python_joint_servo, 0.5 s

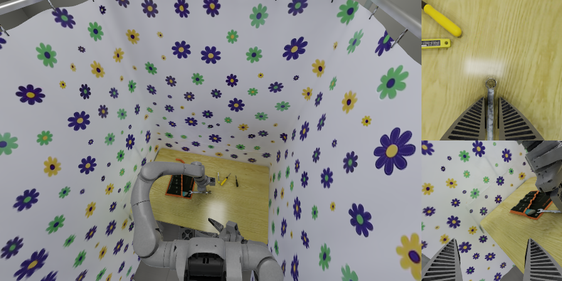R joints -143 4 9 -166 5 -43 66, 169 31 185, 40 87 -30, 65 -50 -57, 119. L joints -32 24 123 -102 -71 53 -22, 441 43 16, 0 -9 -100, -100 -3 1, 22. Camera -62 -25 1293, 62 2 -79, 3 -100 -1
right.servo_j([-2.495, 0.065, 0.153, -2.898, 0.088, -0.754, 1.156])
right.gripper.move(0.119)
left.servo_j([-0.565, 0.421, 2.148, -1.787, -1.244, 0.917, -0.384])
left.gripper.move(0.022)

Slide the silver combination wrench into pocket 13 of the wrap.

left.servo_j([-0.565, 0.422, 2.150, -1.787, -1.238, 0.913, -0.384])
left.gripper.move(0.017)
